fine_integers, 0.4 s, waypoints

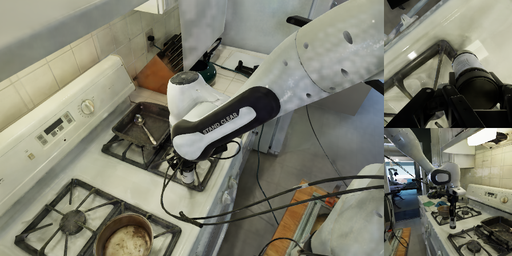R 449 20 119, -2 1 -100, 43 90 0, 45. Camera 155 390 777, 42 -57 -71, -80 -60 0
44911,2039,11900,-6957,-30417,-132,4516

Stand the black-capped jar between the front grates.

45789,7765,12249,-7528,-30509,-45,528
